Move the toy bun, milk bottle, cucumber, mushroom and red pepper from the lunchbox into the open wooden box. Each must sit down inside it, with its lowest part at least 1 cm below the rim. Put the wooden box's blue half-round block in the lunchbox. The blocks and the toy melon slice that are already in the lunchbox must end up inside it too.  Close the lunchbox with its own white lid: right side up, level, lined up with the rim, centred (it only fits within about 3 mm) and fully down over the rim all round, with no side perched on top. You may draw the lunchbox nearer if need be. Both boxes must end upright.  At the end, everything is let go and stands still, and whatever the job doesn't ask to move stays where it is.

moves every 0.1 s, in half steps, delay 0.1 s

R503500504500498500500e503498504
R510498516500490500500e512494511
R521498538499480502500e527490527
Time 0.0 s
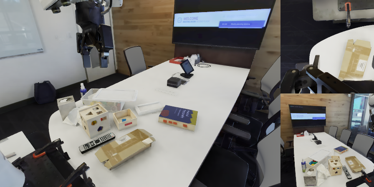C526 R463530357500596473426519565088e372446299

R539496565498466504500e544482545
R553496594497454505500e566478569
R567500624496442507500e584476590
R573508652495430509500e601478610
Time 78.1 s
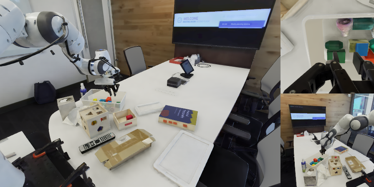C526 R443625502510599513403507522031e405504395

hold
hold
hold
hold
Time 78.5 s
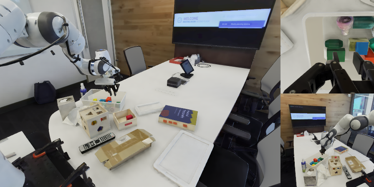C526 R443625503510599514402507521031e406504395

hold
R493506510501488507500
R486514520504474513500
R486542524504474513500
R494570521505480512500
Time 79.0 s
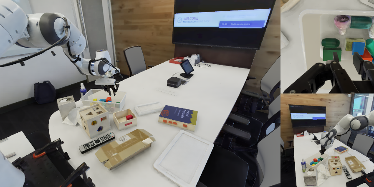C526 R441626504505599516401503512031e408506395

R498562517503490508500
R497576514503494504500
R496580512
R496580512
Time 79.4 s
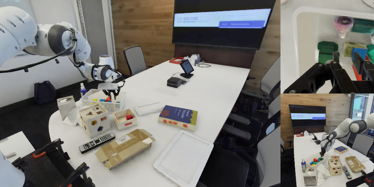C526 R441635505502599516400501507031e411513396

R498582508502500501500
R498574508
R498564508
R499554511
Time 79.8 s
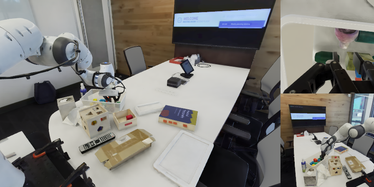C526 R441647504502599516400501507031e411523396

R499538511
R499524511502502501500
R498516508
R499516506
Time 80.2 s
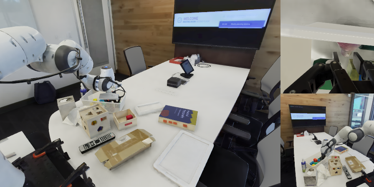C526 R441653504502599517400501507031e411529396

R499518506
R498518504
R498518504
R496518503499502502500
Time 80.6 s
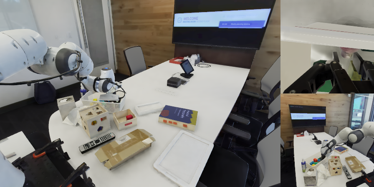C526 R441655504502599517400501507031e411532396

R496512498
R495508493496502503500
R495504493
R494500495
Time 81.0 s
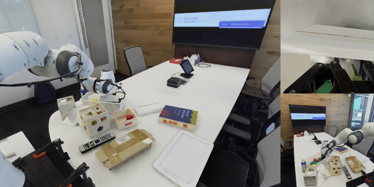C526 R441657504502599517400501507031e411533396

R496500496
R494500495
R494500495
R494500495
R493500496
R495500497
R496498500
R496498500
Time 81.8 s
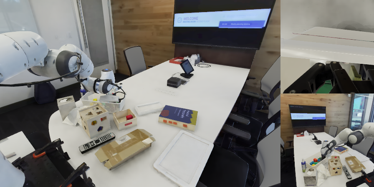C526 R441657503502599515400501507031e411533396

R496498503
hold
hold
hold
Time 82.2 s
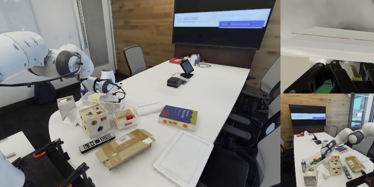C526 R440657503501599515400500508031e411533396

hold
hold
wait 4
R503502499500500500469
R503502499500500500469
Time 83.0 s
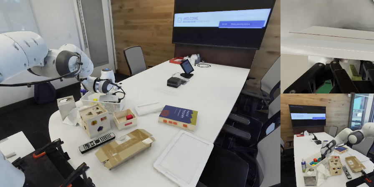C526 R440657504501599515400500508029e411533396

R503502499500500500473
R503500499501500498473
R503500499501500498473
hold
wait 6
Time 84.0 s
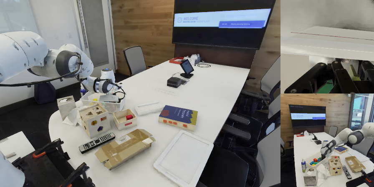C526 R441657504501599515400500508027e411533396

hold
hold
hold
hold
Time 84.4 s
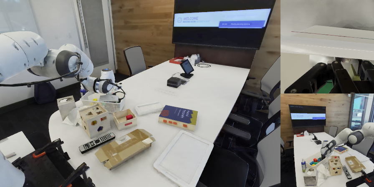C526 R441657504502599516400501508027e411533396

R497502496
R497502496
R497502496
R497500496
R497500496
R497502496
R494464486496500503490
R490428475495500502490
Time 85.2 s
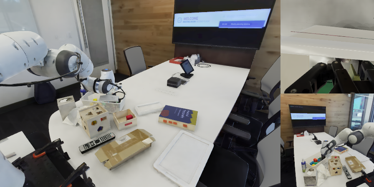C526 R440657504502599516400501508027e411532396

R492410476
R494402481
R496380482
R498364481
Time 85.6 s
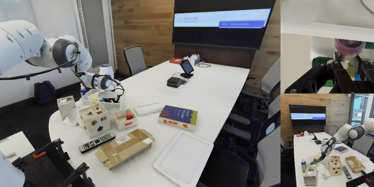C526 R439646502502599515400500508027e410519396

R499348484
R501336485
R505358478496504503490
R507386472496508503490
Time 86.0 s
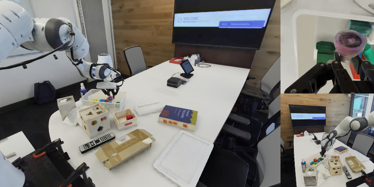C526 R440629503502599516400501508027e410506394

R515418458496522503490
R519440449494534504490
R530462437494542504490
R535476430496546504490
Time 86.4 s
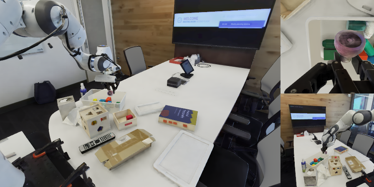C526 R443618498503599515402500520027e409494391

R540494426496548504490
R544506426498548504490
R541514433499548502490
R536518442499548502490
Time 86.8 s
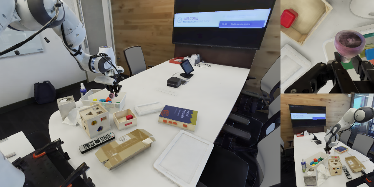C526 R451620484505599510412499547027e409489389

R533522447498548504490
R532524451498548504490
R534530450498548504490
R536534451499546502490
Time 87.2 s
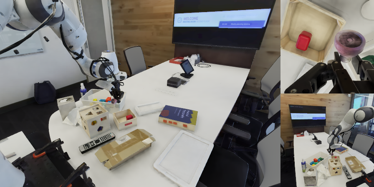C526 R456625475506600507424500566027e409488389

R526524471502532501490
R525526477502528501490
R522526484502526501490
R522526487501524503490
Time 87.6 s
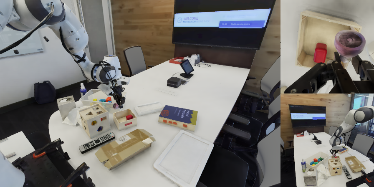C526 R460630466506600504439500579027e410489388

R520524492502520501490
R517520497502516501490
R515518501502514501490
R513514505501510503490
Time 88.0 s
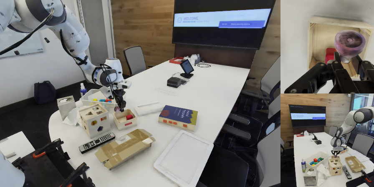C526 R463633461506600503448501585027e410490389

R512512506501508503490
R512512508501508503490
R512512508501508503490
R512512508501508503490
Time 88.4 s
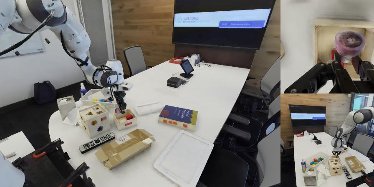C526 R464635459506600502453501588027e411490389

R510510512
R505506516
R503504520
R503502521
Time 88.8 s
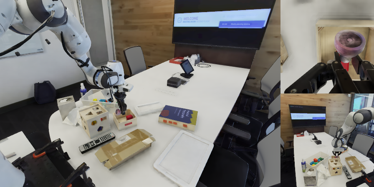C526 R465636457506600501456502590027e411491389

R503502521
R503502521
R503502521
R503504520
R501504516
R500504509
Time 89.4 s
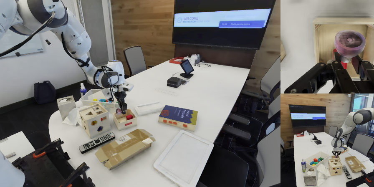C526 R466636460506600502456501590027e411492389

R498504504
hold
hold
R497498496
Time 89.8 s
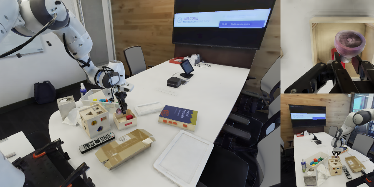C526 R466636460505600502456500590027e412493390

R497498496
R499498497
R499498497
R499498497
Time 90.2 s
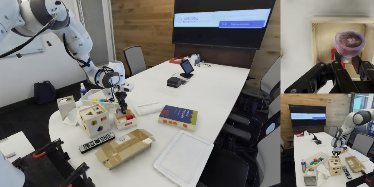C526 R466636460505600502455500590027e412493390

R499498497
R499498497
R502526505502500501490
R505556512504500500490
R508568515
R512580517
R512578515
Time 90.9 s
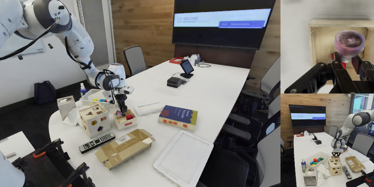C526 R465642460503600502456500590027e413496391

R511570514
R510560516504500496490
R510542516504500496490
R510526516504500496490
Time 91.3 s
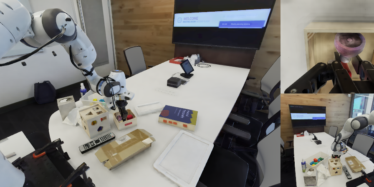C526 R465651460503600502456500590027e415503392

R510516516504500496490
R511518514504500496490
R509522513
R510522512
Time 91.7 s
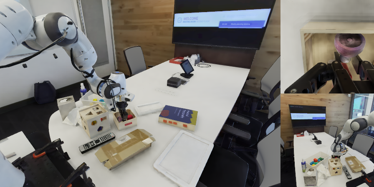C526 R465653460503600502455500589027e415506393

R508524511
R508524511504502496490
R506516505
R504510502502500496490
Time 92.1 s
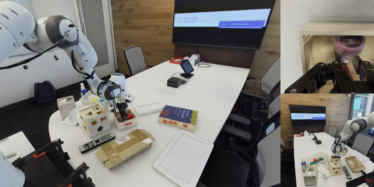C526 R465655460503600501455500590027e415508393

R503506499
R504504502
R504504502
R504504502
R504504502
R504504502
R504504502
R502502501502500496514
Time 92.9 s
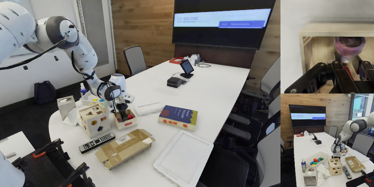C526 R465656460504600502456500590027e416508393

R502502501501500498508
R500500500501500498508
hold
hold
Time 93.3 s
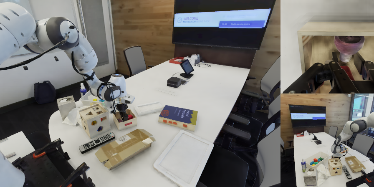C526 R466656460505600503455500590034e415508393

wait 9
R495460488496500500500
R491420478
R494406477
R494402477
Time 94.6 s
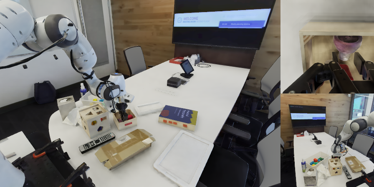C526 R465653460505600503455500589034e415505393

R494386477493502501500
R493370474493502501500
R487360491493500501500
R478356507494500504500
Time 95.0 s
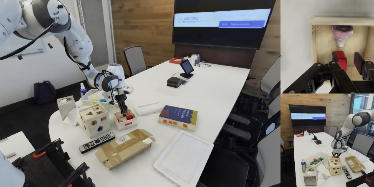C526 R466638460506600503455500589034e412494390

R469390525496484504500
R466426536496470504500
R460464545494458504508
R453490553492450503508
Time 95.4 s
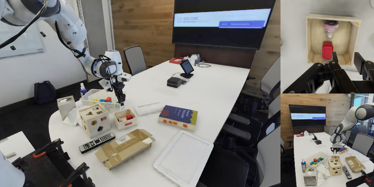C526 R462622465506600503448500585036e408484386

R448500563494448504505
R443502572494448504500
R446508576494448504507
R448510577494448504507
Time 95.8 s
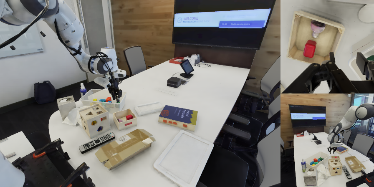C526 R452620473504600503429500570043e407484387

R452514577494448504507
R455516576495448502500
R457518572495448502500
R456520570495448502500
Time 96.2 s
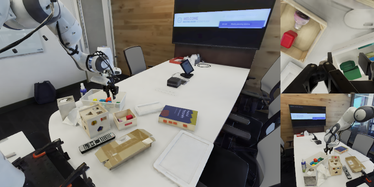C526 R443620483502600502413500550050e405488389

R458524566495454502500
R465526561495462502500
R473526554496470500500
R479526546496476500500
